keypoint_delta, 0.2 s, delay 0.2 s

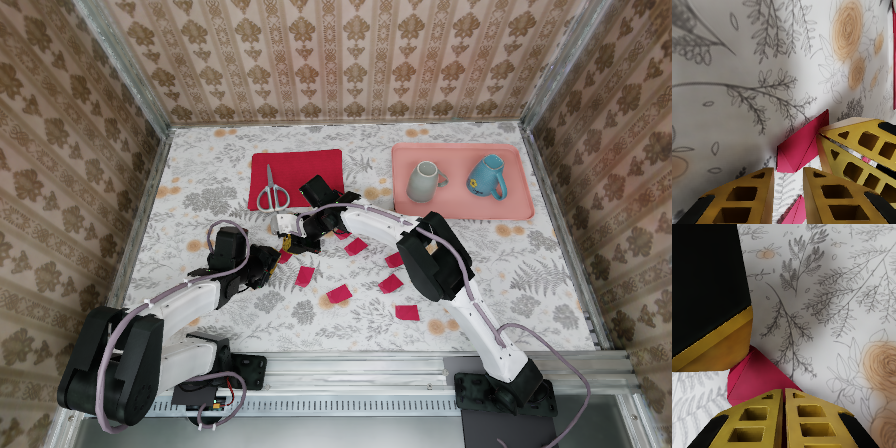R -147 835 413, -74 66 -17, -23 0 97, 0. L -175 826 370, 38 76 53, 45 -65 61, 14. Camera 851, -2 87 50, 100 2 0

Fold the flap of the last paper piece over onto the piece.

R500502500504502498504502498 L499501500503496502499502497
